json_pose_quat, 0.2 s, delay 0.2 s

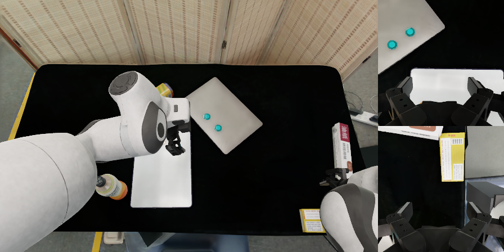R 263 -384 199, -1 1 -100, -100 2 1, 85. L 455 26 158, 0 -33 -94, -100 -6 2, 85. Camera 183 -19 852, 41 3 -91, 3 -100 -2
{"right": {"position": [0.263, -0.384, 0.199], "rotation": [0.001, -0.701, 0.713, 0.007], "gripper": 0.085}, "left": {"position": [0.455, 0.026, 0.158], "rotation": [0.120, 0.719, -0.675, 0.115], "gripper": 0.085}}

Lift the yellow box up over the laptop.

{"right": {"position": [0.256, -0.406, 0.181], "rotation": [-0.001, -0.707, 0.707, 0.001]}, "left": {"position": [0.440, 0.042, 0.167], "rotation": [0.126, 0.716, -0.673, 0.132]}}
